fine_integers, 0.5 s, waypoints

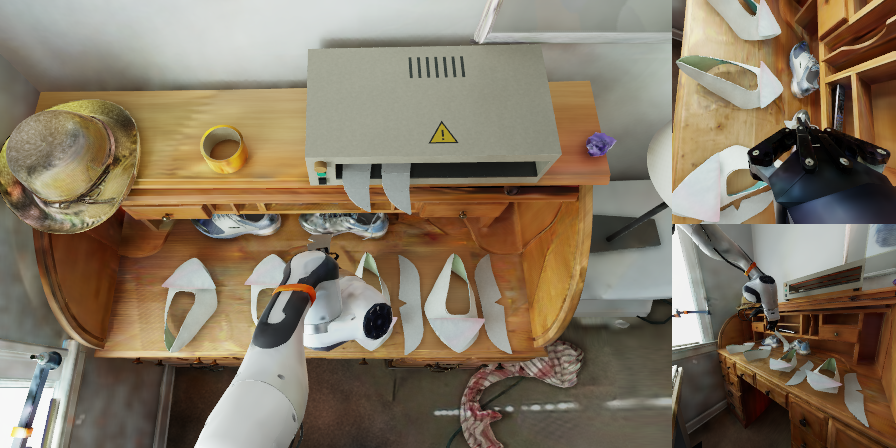R 608 -14 350, 43 49 -76, 82 13 56, 3. Camera 335 -145 1435, 34 8 -94, 16 -99 -2
60824,-1413,34991,17218,23214,10740,338

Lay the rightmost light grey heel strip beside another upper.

46906,-3250,21652,17864,23592,10281,0
